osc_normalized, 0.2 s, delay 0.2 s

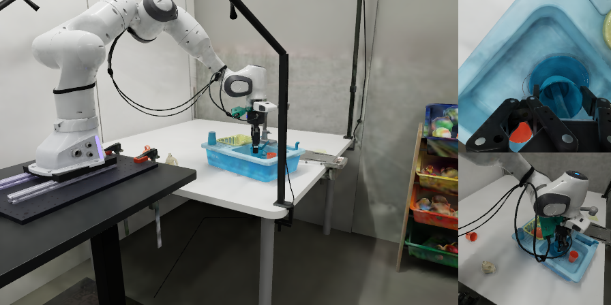R 580 -338 95, 0 1 -100, 87 49 1, 56. Camera -643 -901 468, 84 47 -28, 49 -87 0

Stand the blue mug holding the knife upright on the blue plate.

[0.000, 0.008, -0.034, 0.000, 0.000, 0.000, 0.63]
